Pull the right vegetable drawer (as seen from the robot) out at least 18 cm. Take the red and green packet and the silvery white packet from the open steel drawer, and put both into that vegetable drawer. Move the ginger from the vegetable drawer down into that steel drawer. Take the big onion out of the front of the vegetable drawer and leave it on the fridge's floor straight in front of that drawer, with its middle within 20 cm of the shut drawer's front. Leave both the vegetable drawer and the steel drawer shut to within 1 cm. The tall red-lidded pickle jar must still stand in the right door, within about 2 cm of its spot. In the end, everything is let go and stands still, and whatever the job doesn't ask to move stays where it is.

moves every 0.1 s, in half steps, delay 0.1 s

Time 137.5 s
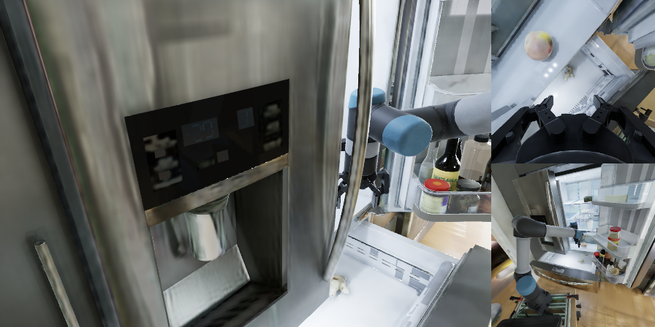C525 R564622429503600505600498496085

R506504490
R505504496
R503504496
R501504497
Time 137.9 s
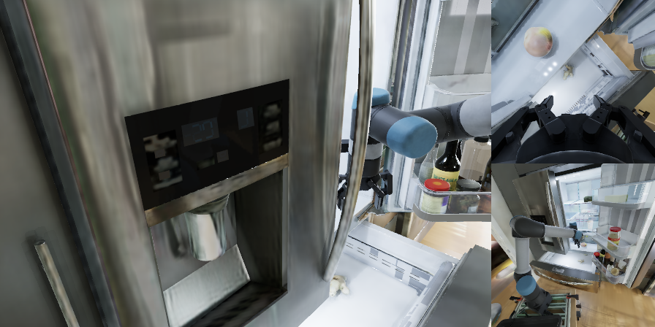C525 R565622428503600505600497498085

hold
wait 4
R506502499500498500500
R523512492499494498500
R545526479499486498500
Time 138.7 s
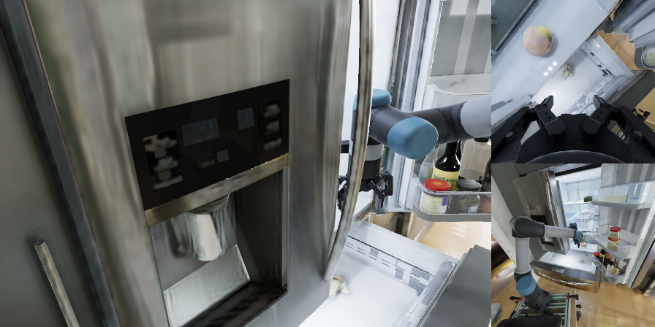C525 R565623427502600505600498498085

R572544461501478497500
R601562441501468497500
R625578419500460496500
R645590394500454496500
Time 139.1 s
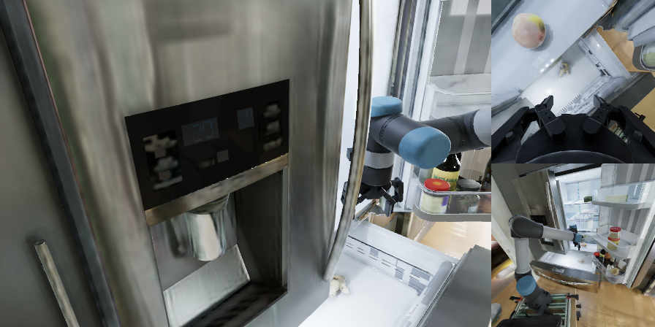C525 R573628423503600505600497506085

R655598369499448494500
R661604344499444494500
R658604324499440494500
R620578360499454494500
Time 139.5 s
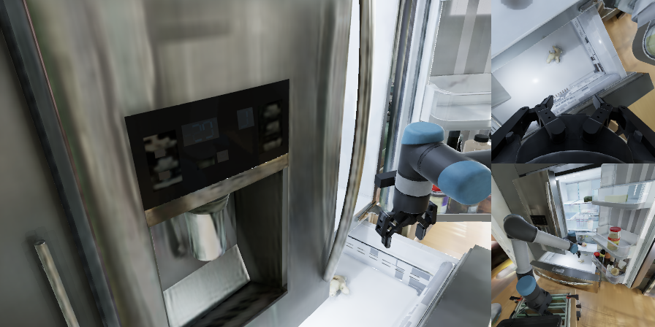C525 R591639409504600506596495527085

R611576346499454494500
R602572337497454495500
R598572319497450495500
R591570309497450495500
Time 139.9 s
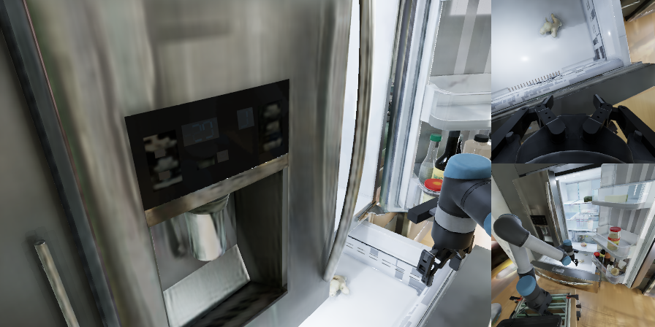C525 R605649390505600506589493546085

R578562313497452495500
R561552330497456495500
R545542357497464495500
R531530392498474496500
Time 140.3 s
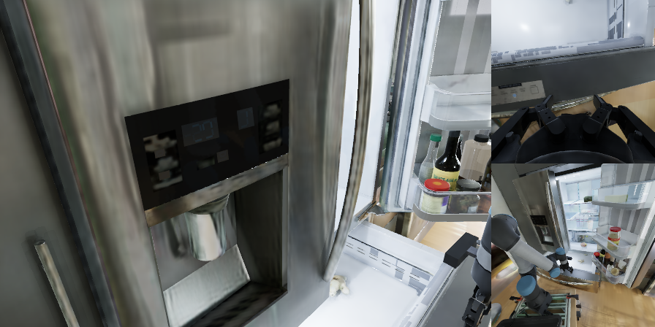C525 R615657368506600506578492562085

R518518430499482498500
R510510460499490498500
R506504480
R502502490
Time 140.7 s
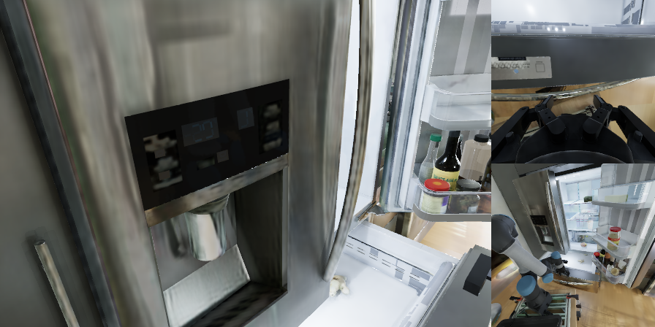C525 R618660358506600506572492569085

R503502496
hold
hold
hold
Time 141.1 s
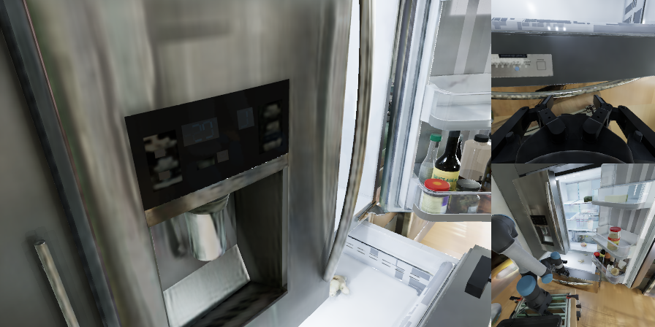C525 R618660357506600506571491570085

hold
R501512502499500503500
R500524504497500504500
R501534506494500507500
R499534507494500507500
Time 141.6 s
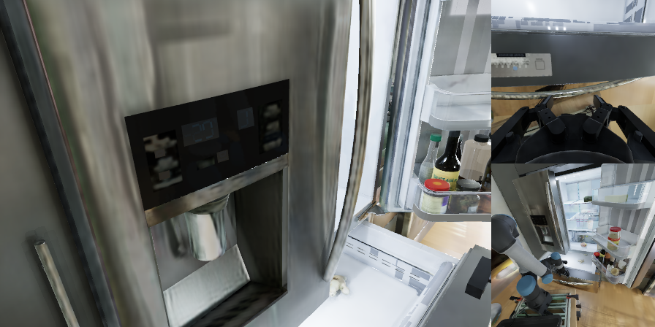C525 R619661357506600505571492570085

R500536509494500507500
R499538512494500507500
R498540514494500507500
R495536518494500507500
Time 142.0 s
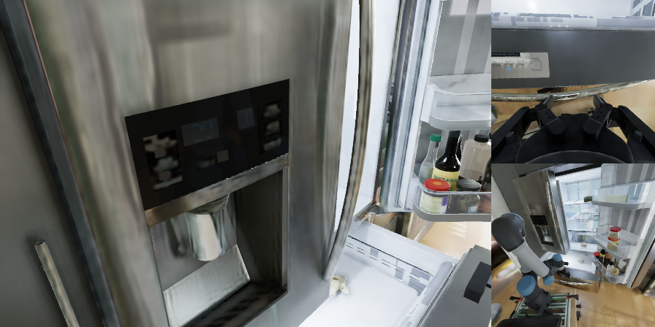C525 R619665358503600503571496570085

R491534522494500507500
R486524527495500504500
R483514530
R477508535
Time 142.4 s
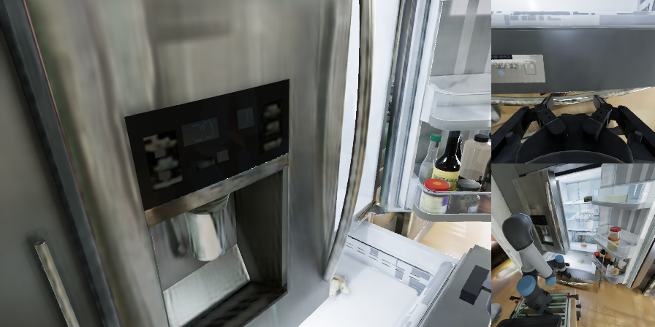C525 R618670360501600500571499570085

R471504538
R467502538
R465500539
R463498539
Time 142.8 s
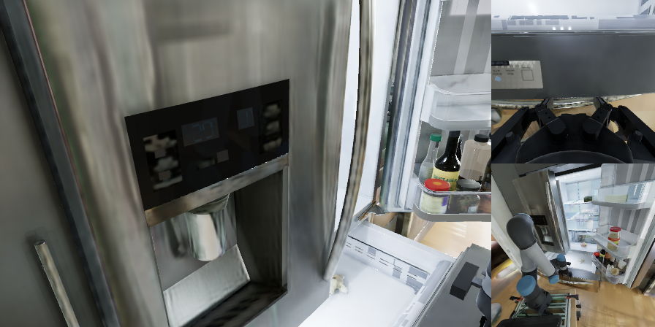C525 R615670364501600499571500570085

R463498539
R462498542
R464498541
R464498541
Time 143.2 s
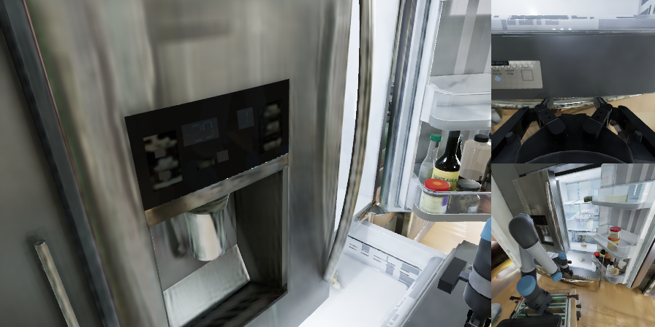C525 R611670368501600499571500570085

R464498541
R462498542
R462498542
R462498542
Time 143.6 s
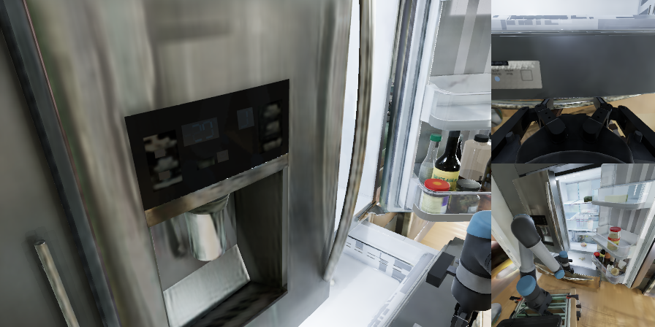C525 R608670371501600499571500570085

R462498542
R462498542
R461498540
R461498540
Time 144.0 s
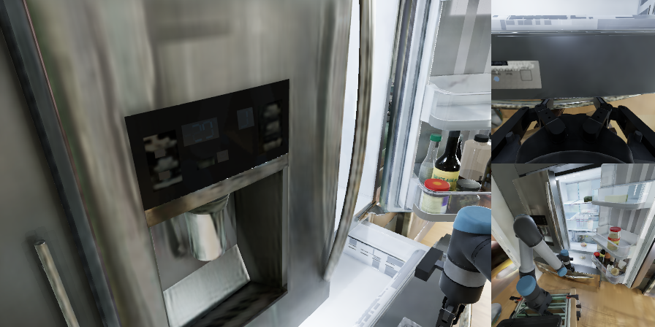C525 R603670376501600499571500570085

R461498540
R461498540
R461498540
R461498540
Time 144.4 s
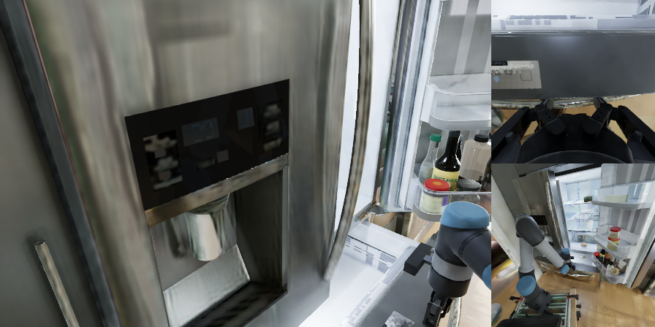C525 R599670381501600499571500570085

R462498542
R462498542
R461498540
R461498540
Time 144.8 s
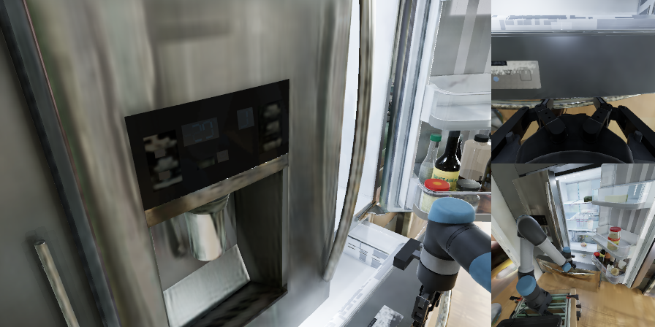C525 R595670385501600499571500570085

R461498540
R461498540
R461498540
R461498540
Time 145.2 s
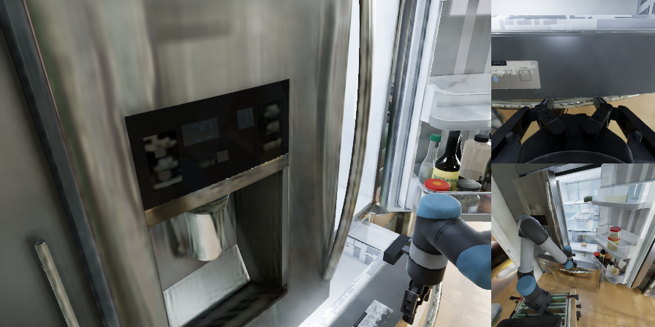C525 R591671389501600499571500570085

R461498540
R460498541
R461498540
R461498540
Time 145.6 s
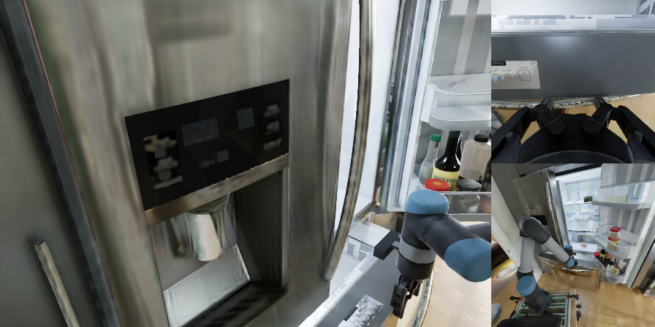C525 R588671393501600499571500570085

R461498540
R461498540
R461498540
R461498540
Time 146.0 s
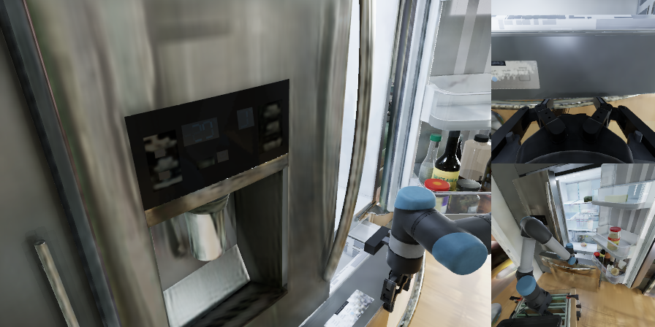C525 R583671398501600499571500570085

R461498540
R461498540
R461498538
R470498530
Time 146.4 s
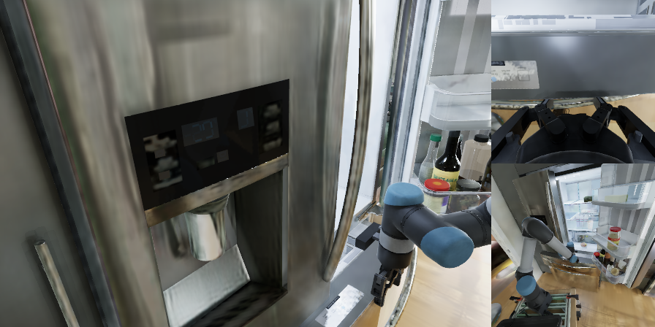C525 R579671402501600499571500570085

R472498529
R473498526
R473498526
R473498526
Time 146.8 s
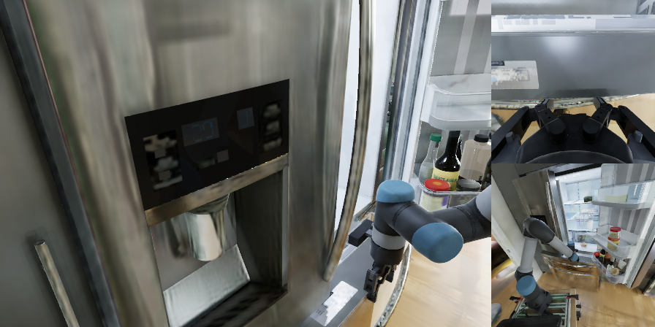C525 R576671406501600499571500570085

R474498525
R476498524
R477498522
R479498521
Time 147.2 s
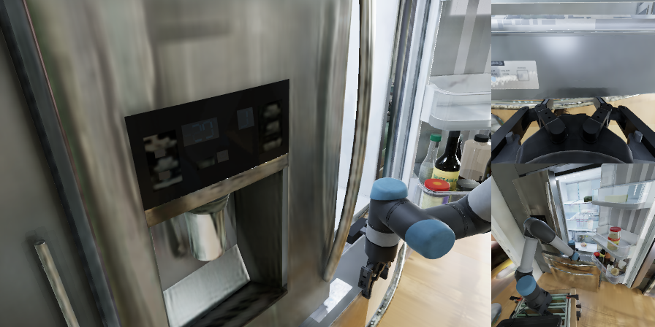C525 R574671408501600499571500570085

R480498518
R482496517
R484496517
R484496514
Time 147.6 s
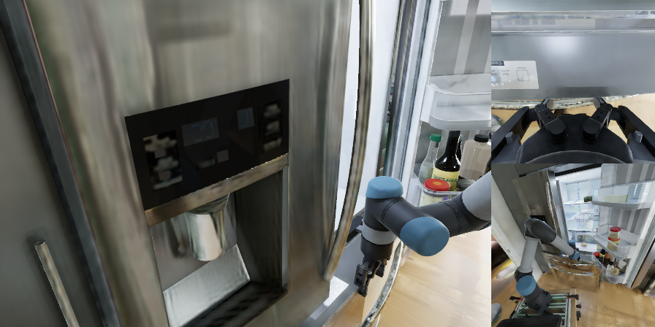C525 R572671410501600499571500570085

R484498514
R486498513
R486498513
R487498510
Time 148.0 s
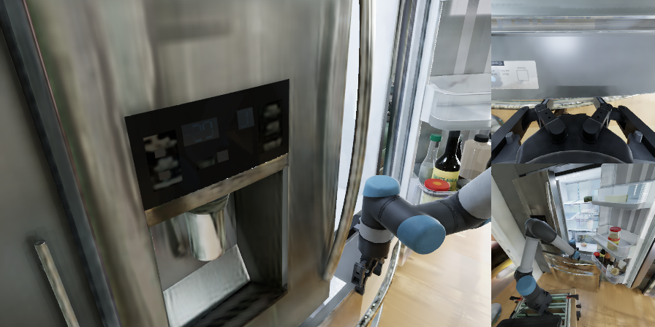C525 R571671411501600499571500570085

R487498510
R489498510
R489498510
R489498510
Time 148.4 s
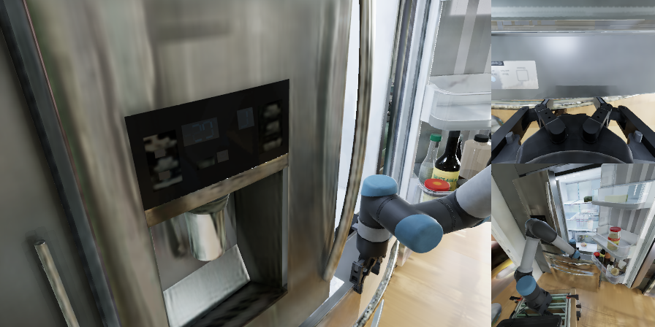C525 R570671412501600499571500570085

R489498510
R489498510
R489498510
R488498508
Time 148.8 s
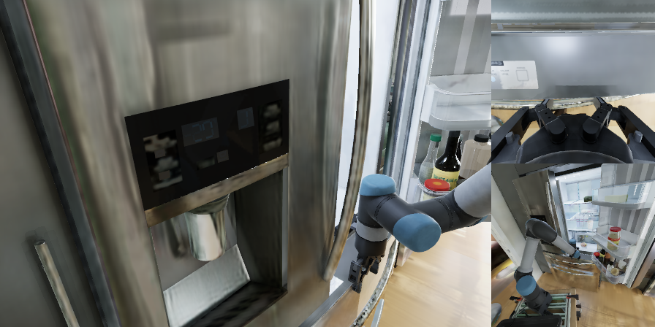C525 R569671413501600499571500570085

R488498508
R490498507
R492498506
R493498503
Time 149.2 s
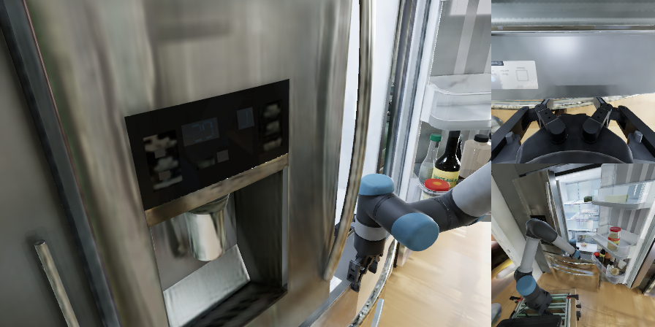C525 R569671414501600499571500570085

R493498503
R495498503
R495498503
R496498502
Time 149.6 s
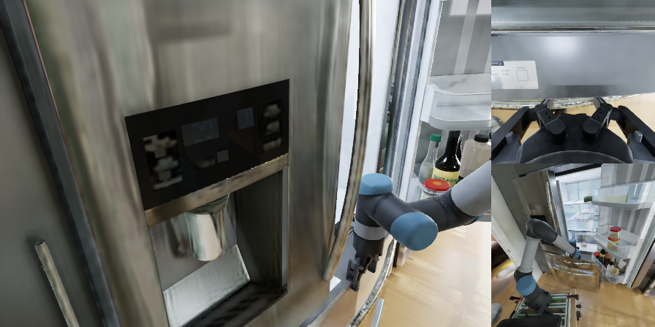C525 R568671414501600500571500570085

hold
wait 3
R505490497504502505500
R514468493514502516500
R525434484527502529500
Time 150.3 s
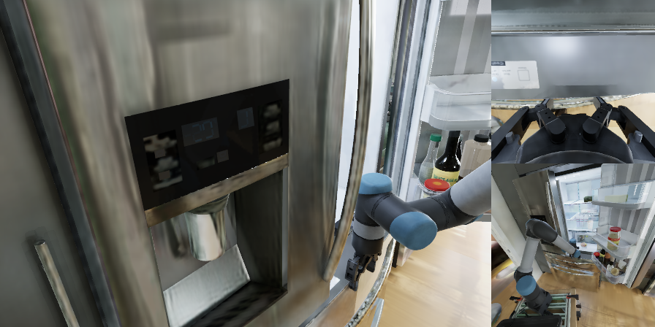C525 R568670414500600500571500570085

R538398473540502543500
R546372461550502549500
R546364452553500548500
R540384453547498538500
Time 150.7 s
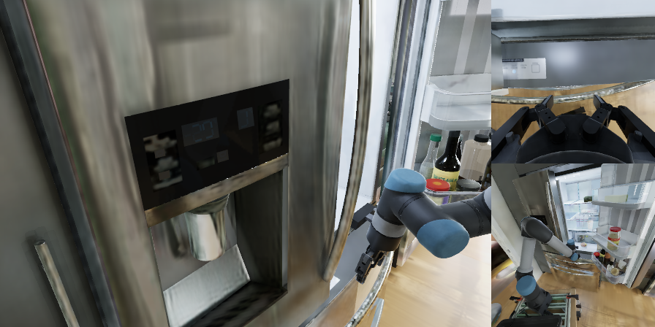C525 R571660412484598514572502569085

R529416462532498527500
R519448474520498515500
R511472486511500508500
R507488492506500504500
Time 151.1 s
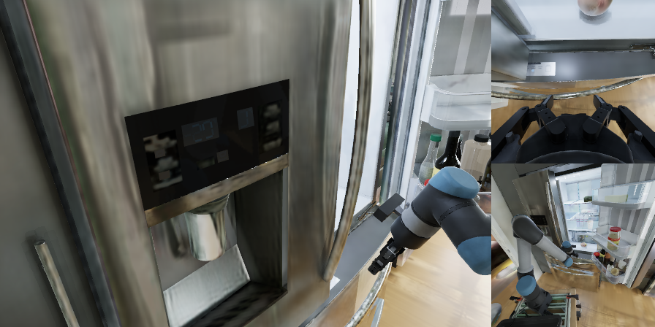C525 R574649407472592529571500570085

R506494495
R505498497
R505498497
hold
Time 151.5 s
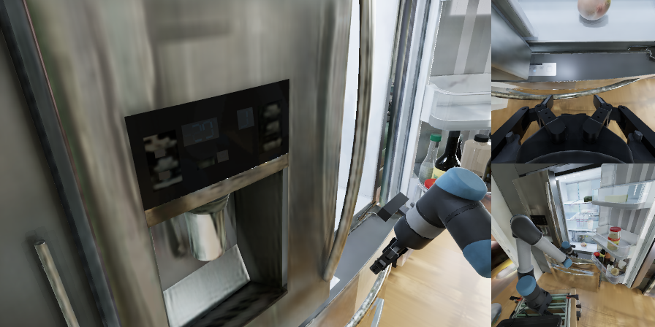C525 R575648407470591530571500570085

hold
hold
hold
hold
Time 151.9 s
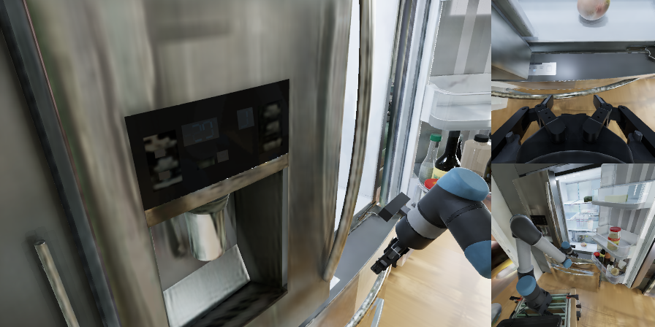C525 R575647407470590531572500570085

hold
hold
hold
hold
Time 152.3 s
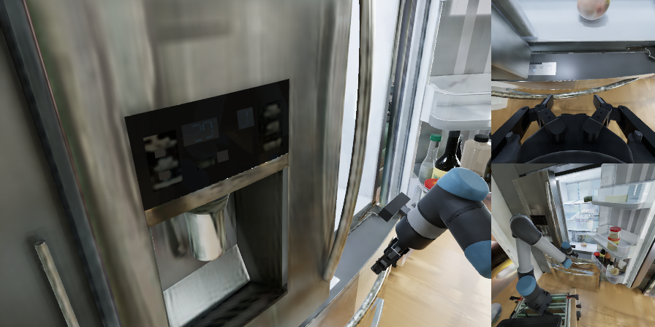C525 R575647407471591531572500570085

hold
hold
hold
hold
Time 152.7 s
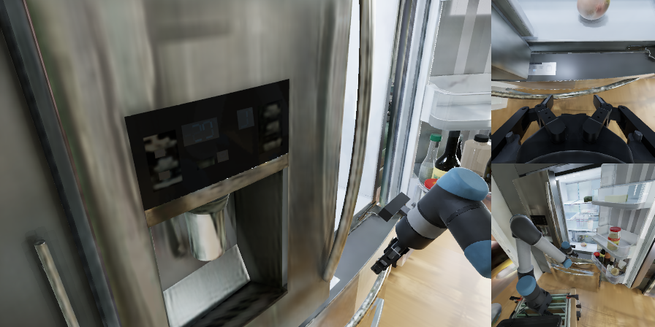C525 R575647407471591531572500570085

hold
hold
hold
hold
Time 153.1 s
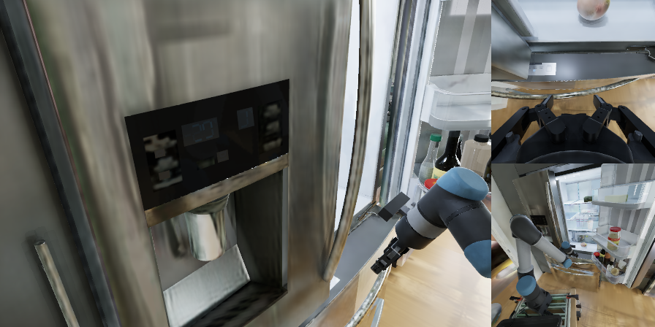C525 R575647407471591531572500570085

done
